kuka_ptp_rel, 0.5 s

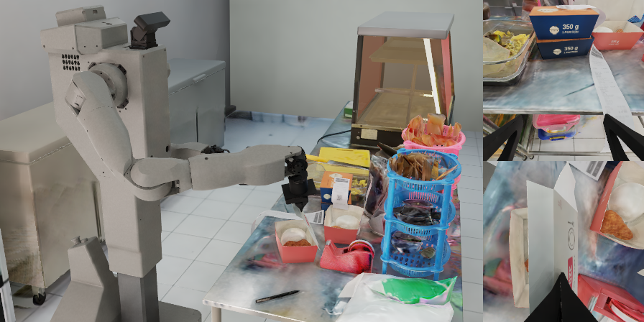R joints -57 -31 56 71 10 -3 82, 706 -101 162, 0 40 -92, 89 41 18, 0. L joints -31 4 4 -127 5 27 0, 445 253 91, 93 1 -36, 1 -100 0, 89. Torso joints -240. Base. Camera 1105 -1687 917, -34 88 -34, 93 36 0

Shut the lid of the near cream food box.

R: PTP_REL {A1 6.27, A2 -4.49, A3 2.14, A4 4.67, A5 -0.71, A6 0.49, A7 -5.67}
SET_base({forward 0.0, left 0.0, turn_left -0.13})
